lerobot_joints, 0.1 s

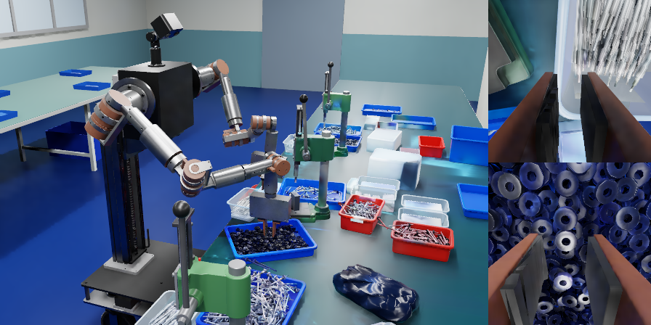R joints -38 71 43 -67 48 96 -47, 510 -214 59, -1 1 -100, 100 1 -1, 23. L joints -123 -111 130 -80 -14 119 28, 405 72 109, -10 1 -100, -100 0 10, 12. Camera 941 -1677 885, -32 88 -34, 94 34 0
{"right_j1.pos": -38.0, "right_j2.pos": 70.6, "right_j3.pos": 43.4, "right_j4.pos": -67.4, "right_j5.pos": 47.9, "right_j6.pos": 96.5, "right_j7.pos": -47.2, "right_grip.pos": 32, "left_j1.pos": -122.6, "left_j2.pos": -111.0, "left_j3.pos": 130.2, "left_j4.pos": -80.3, "left_j5.pos": -13.7, "left_j6.pos": 119.0, "left_j7.pos": 27.5, "left_grip.pos": 17}

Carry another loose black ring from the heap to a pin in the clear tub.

{"right_j1.pos": -38.0, "right_j2.pos": 70.6, "right_j3.pos": 43.4, "right_j4.pos": -67.4, "right_j5.pos": 47.9, "right_j6.pos": 96.5, "right_j7.pos": -47.2, "right_grip.pos": 31, "left_j1.pos": -126.6, "left_j2.pos": -113.7, "left_j3.pos": 136.9, "left_j4.pos": -71.0, "left_j5.pos": -20.1, "left_j6.pos": 112.9, "left_j7.pos": 22.2, "left_grip.pos": 16}
